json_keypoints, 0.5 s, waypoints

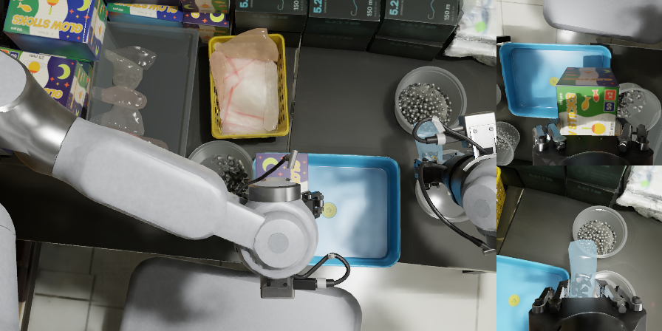R 421 -246 141, 31 11 -94, 34 -94 0, 38. L 320 -27 168, 28 -2 -96, -17 98 -7, 73. Camera 157 -4 1268, 18 3 -98, 17 -98 0
{"right": {"points": [384.5, -259.1, 254.9, 411.6, -218.4, 141.6, 431.1, -272.7, 141.4]}, "left": {"points": [285.7, -24.8, 282.7, 311.6, 18.9, 164.5, 327.8, -72.3, 170.8]}}

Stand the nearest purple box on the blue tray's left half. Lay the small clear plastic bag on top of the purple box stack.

{"right": {"points": [385.2, -258.2, 255.6, 418.8, -235.1, 142.3, 425.6, -254.0, 142.2]}, "left": {"points": [287.4, -39.2, 220.5, 317.4, -16.6, 103.6, 324.7, -68.0, 107.1]}}
